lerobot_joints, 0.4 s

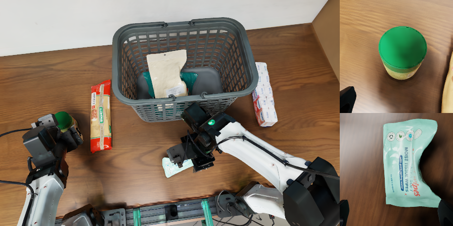R joints 32 81 48 -54 -19 -72, 162 -87 85, -13 29 -95, 96 26 -5, 86. L joints 17 65 25 -2 0 -1, 301 345 108, 72 22 -66, 30 -96 0, 97. Camera 21 -1 830, 39 -5 -92, -13 -99 0
{"right_j1.pos": 31.5, "right_j2.pos": 80.5, "right_j3.pos": 47.7, "right_j4.pos": -54.4, "right_j5.pos": -18.7, "right_j6.pos": -71.8, "right_grip.pos": 78, "left_j1.pos": 16.6, "left_j2.pos": 64.8, "left_j3.pos": 25.1, "left_j4.pos": -2.2, "left_j5.pos": 0.2, "left_j6.pos": -0.9, "left_grip.pos": 88}

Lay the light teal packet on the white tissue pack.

{"right_j1.pos": 31.6, "right_j2.pos": 80.8, "right_j3.pos": 49.6, "right_j4.pos": -54.5, "right_j5.pos": -19.5, "right_j6.pos": -73.1, "right_grip.pos": 78, "left_j1.pos": 16.6, "left_j2.pos": 64.8, "left_j3.pos": 25.1, "left_j4.pos": -2.2, "left_j5.pos": 0.2, "left_j6.pos": -0.9, "left_grip.pos": 89}
